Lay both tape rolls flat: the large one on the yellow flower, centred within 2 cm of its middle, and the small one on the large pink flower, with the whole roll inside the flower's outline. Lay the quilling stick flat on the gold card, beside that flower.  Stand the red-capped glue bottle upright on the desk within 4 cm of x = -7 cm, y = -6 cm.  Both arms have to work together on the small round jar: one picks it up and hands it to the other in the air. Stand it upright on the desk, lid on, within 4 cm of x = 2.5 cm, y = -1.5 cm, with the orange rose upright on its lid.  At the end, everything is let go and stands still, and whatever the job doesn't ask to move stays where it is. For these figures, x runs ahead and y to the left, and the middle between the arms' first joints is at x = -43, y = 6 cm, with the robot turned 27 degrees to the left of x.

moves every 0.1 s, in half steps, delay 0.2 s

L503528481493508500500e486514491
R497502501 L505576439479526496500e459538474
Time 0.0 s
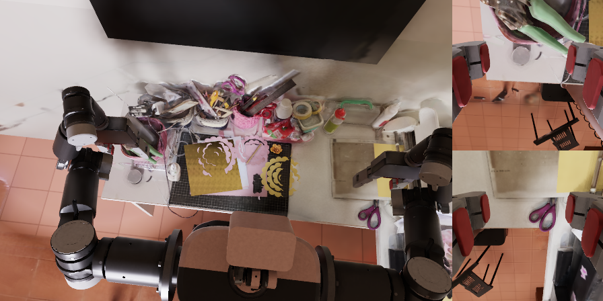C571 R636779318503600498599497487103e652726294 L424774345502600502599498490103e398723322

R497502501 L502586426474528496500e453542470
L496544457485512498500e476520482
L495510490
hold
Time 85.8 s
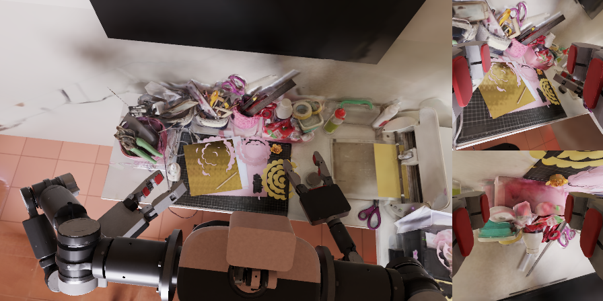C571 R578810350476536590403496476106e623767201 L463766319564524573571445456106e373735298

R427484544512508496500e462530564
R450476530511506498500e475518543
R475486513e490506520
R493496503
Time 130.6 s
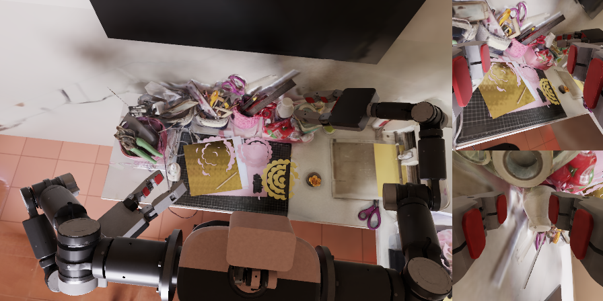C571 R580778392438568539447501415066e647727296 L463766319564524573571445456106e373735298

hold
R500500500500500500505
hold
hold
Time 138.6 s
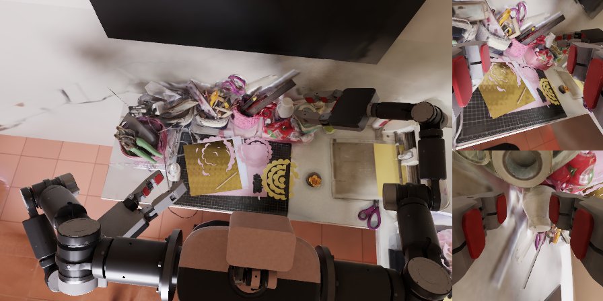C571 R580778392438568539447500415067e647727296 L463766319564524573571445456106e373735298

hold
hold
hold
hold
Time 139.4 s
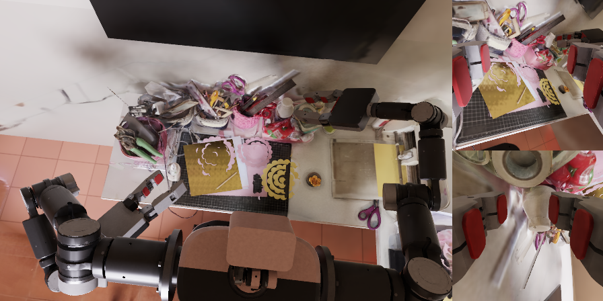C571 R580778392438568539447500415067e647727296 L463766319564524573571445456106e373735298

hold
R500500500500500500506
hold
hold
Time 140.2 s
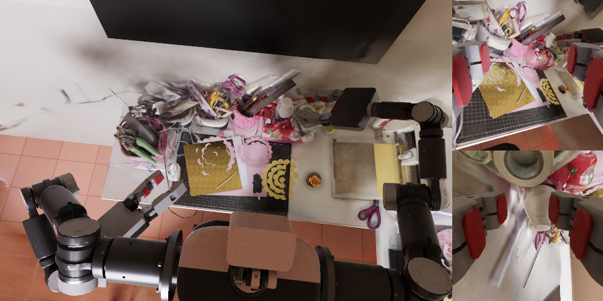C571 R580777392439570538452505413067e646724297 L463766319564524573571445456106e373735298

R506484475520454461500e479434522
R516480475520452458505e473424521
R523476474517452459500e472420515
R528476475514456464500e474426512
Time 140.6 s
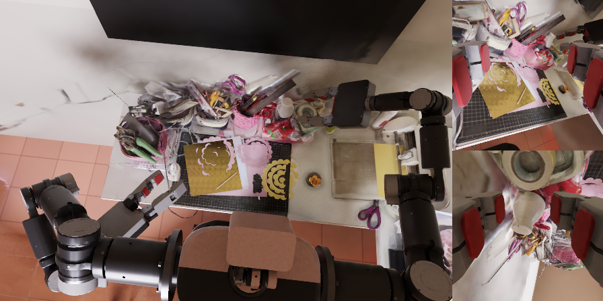C571 R582775387449581530487527405064e642712301 L463766319564524573571445456106e373735298

R526478481510466473500e481444504
R516484489506480483500e487466501
R506492494503494492500e494486501
hold
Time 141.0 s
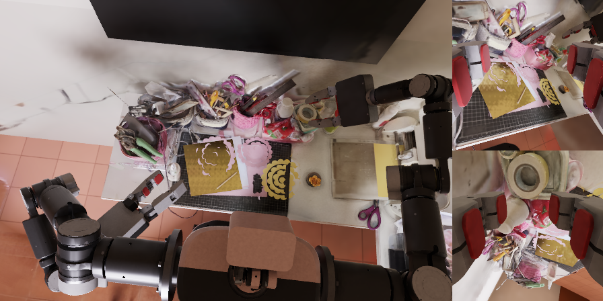C571 R587771383460588525517534407066e638701302 L463766319564524573571445456106e373735298

hold
hold
hold
hold
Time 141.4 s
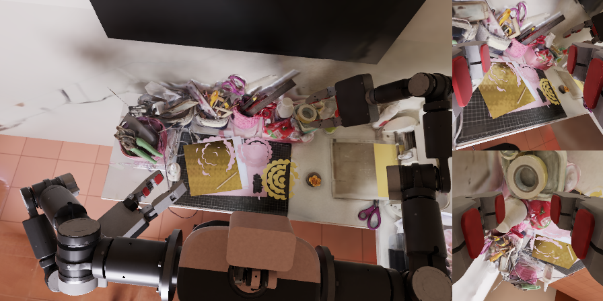C571 R587771382461589525517534407066e638700303 L463766319564524573571445456106e373735298

R500500500500498500505
Re497494501
R500502500503492495500e497498501
R501504503508482491505e497498501
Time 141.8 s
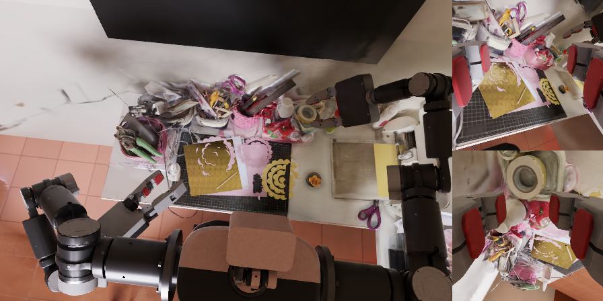C571 R587771382461589524518533407063e638700303 L463766319564524573571445456106e373735298

R500504504512474489500e497498501
R500504504516468486500e497500501
R500504504518460483500e496500502
R498506503518454478500e492496502
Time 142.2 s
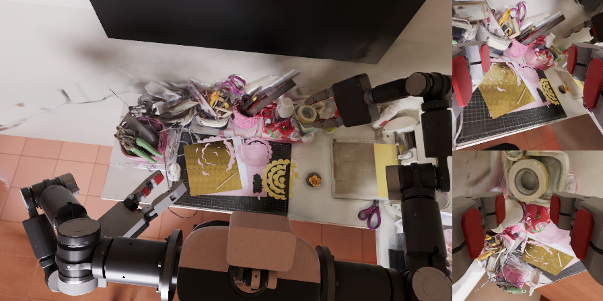C571 R587771383464590525537539416066e637699303 L463766319564524573571445456106e373735298

R496506502519450477500e493496503
R495508504522448476500e496500502
R495508504522446473500e496502502
R496508502520442472505e491498504
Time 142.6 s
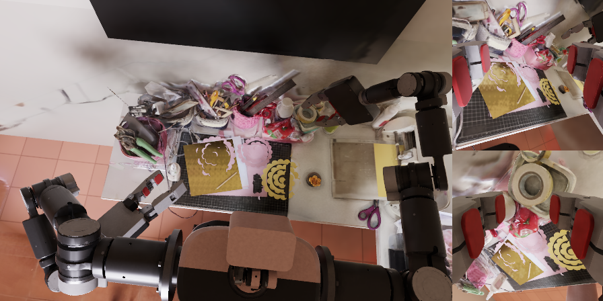C571 R586772384470591527571541442061e635699303 L463766319564524573571445456106e373735298

R493506503519440474500e491498504
R493508503519444474500e493500503
R492508502518446476506e496500502
R493508500515446476500e493498503
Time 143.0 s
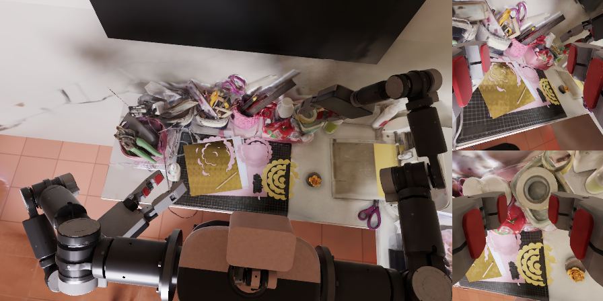C571 R585774384477593529595529485067e634699304 L463766319564524573571445456106e373735298

R493508500514450478500e492498502
R493506500513456480500e493498503
R496506500509462482500e492496502
R496506500507470485500e492496502
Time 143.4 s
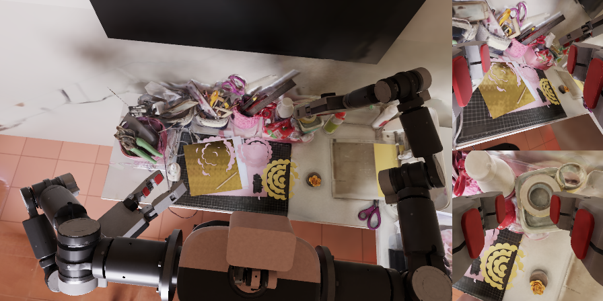C571 R583776384481593531597512523062e633699304 L463766319564524573571445456106e373735298

R496504500506478490500e494498501
R497502501503486495500e497498501
Re496498500
hold
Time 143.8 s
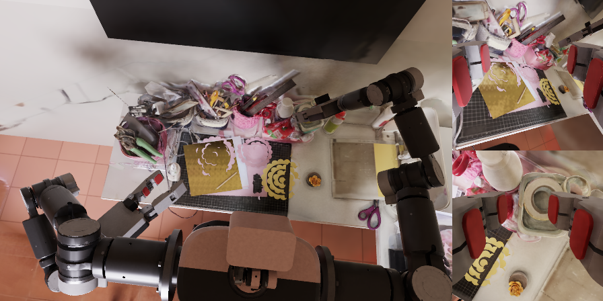C571 R582777384483593532591503540066e632699305 L463766319564524573571445456106e373735298

hold
R503498502501500498506
hold
hold
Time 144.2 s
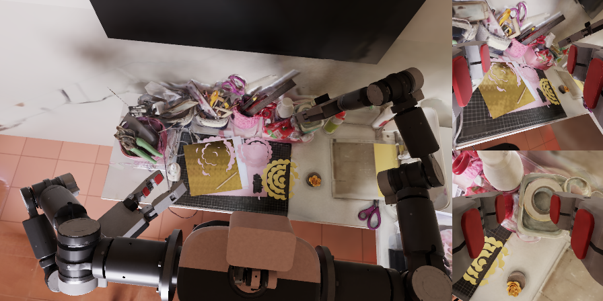C571 R582777384483593532591503541066e632699305 L463766319564524573571445456106e373735298

R500500500500500500505
hold
hold
hold
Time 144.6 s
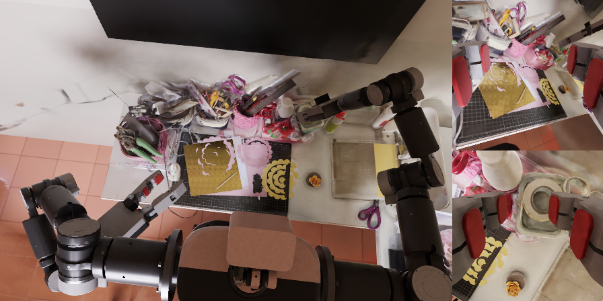C571 R582777384483593532591503540064e632699305 L463766319564524573571445456106e373735298

hold
hold
hold
hold
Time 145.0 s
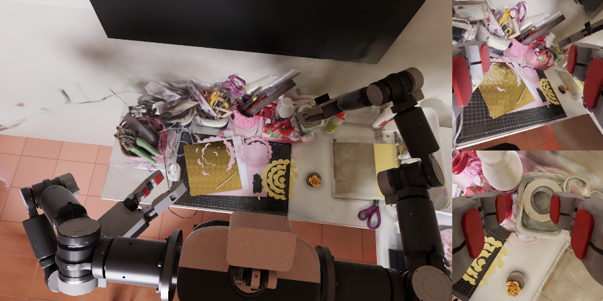C571 R582777384483593532591503540066e632699305 L463766319564524573571445456106e373735298

R500500500500500500505
hold
hold
R500500500500500500506
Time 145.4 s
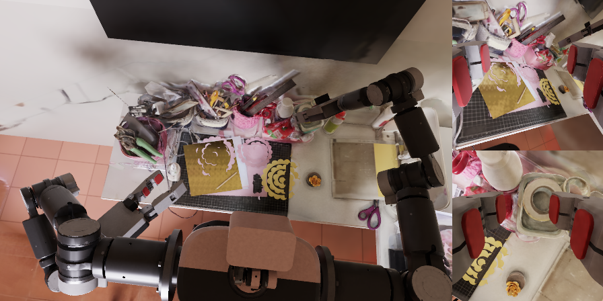C571 R582777384483593532591503540062e632699305 L463766319564524573571445456106e373735298

hold
hold
hold
hold
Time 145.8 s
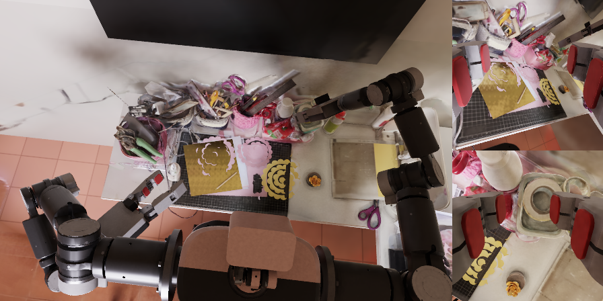C571 R582777384483593532591503540067e632699305 L463766319564524573571445456106e373735298

hold
hold
hold
R500500500500500500505
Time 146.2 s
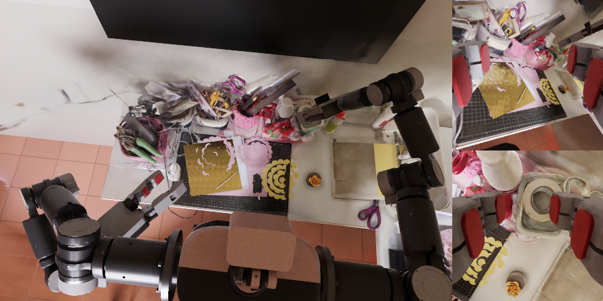C571 R582777384483593532591503540062e632699305 L463766319564524573571445456106e373735298

hold
hold
R500500500500500500506
hold
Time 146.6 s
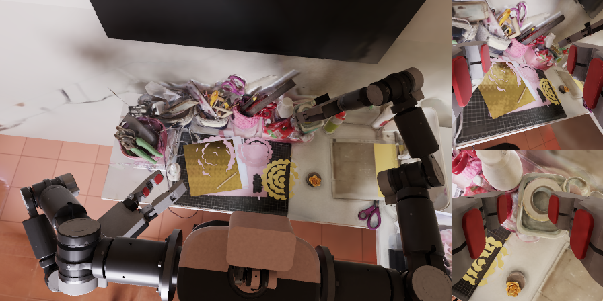C571 R582777384483593532591503540067e632699305 L463766319564524573571445456106e373735298

hold
hold
hold
hold
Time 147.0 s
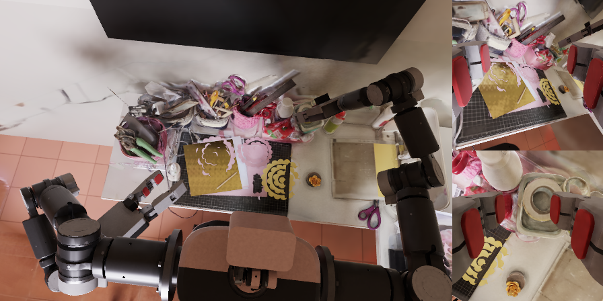C571 R582777384483593532591503540063e632699305 L463766319564524573571445456106e373735298

hold
hold
R500500500500500500505
hold
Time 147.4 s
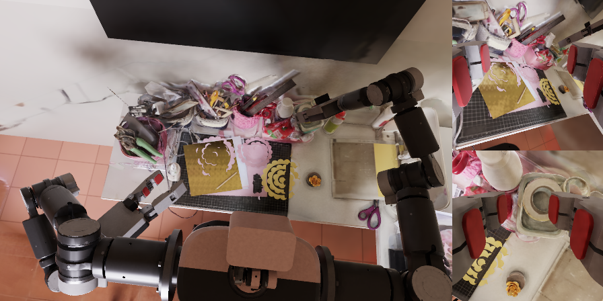C571 R582777384483593532591503540067e632699305 L463766319564524573571445456106e373735298

hold
R500500500500500500505
hold
hold
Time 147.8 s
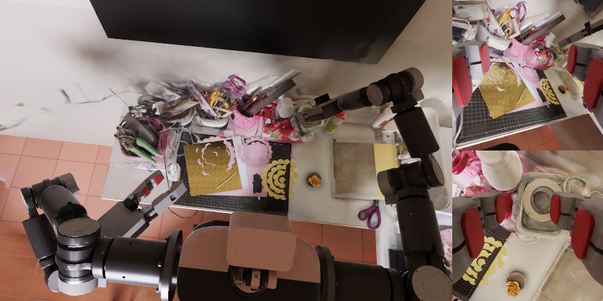C571 R582777384483593532591503540063e632699305 L463766319564524573571445456106e373735298

hold
hold
hold
hold
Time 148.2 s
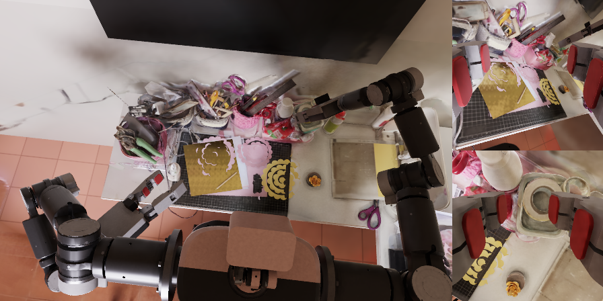C571 R582777384483593532591503540067e632699305 L463766319564524573571445456106e373735298

hold
R500500500500500500505
hold
hold
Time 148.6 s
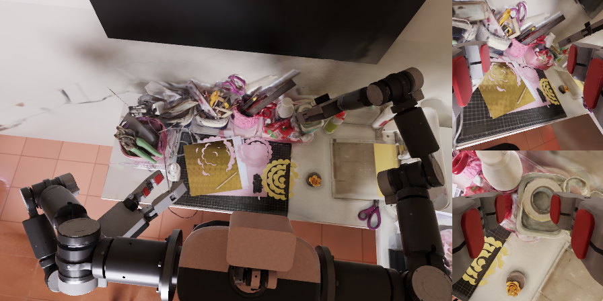C571 R582777384483593532591503540065e632699305 L463766319564524573571445456106e373735298

R500500500500500500506
hold
hold
R500500500500500500505
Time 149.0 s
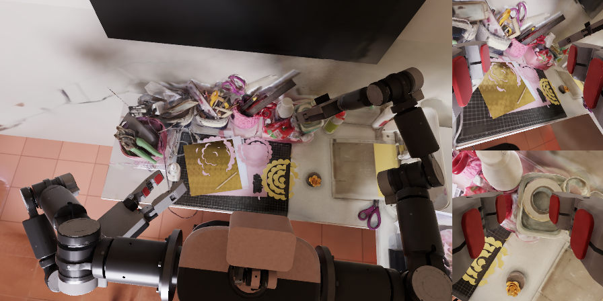C571 R582777384483593532591503540062e632699305 L463766319564524573571445456106e373735298

hold
hold
R500500500500500500505
hold
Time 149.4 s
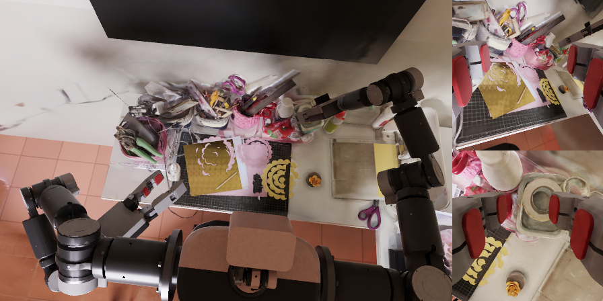C571 R582777384483593532591503540067e632699305 L463766319564524573571445456106e373735298

hold
R498504503500498500484
R497508505499496502481
R497508505499496502507
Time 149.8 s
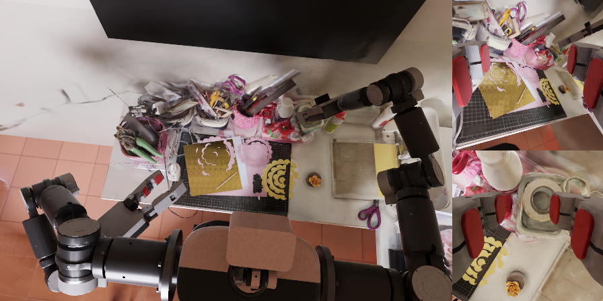C571 R582777384483593532591503541039e632699305 L463766319564524573571445456106e373735298

R497506505500496500500
R498504503
R498504503500498500493
R498506503499496502487
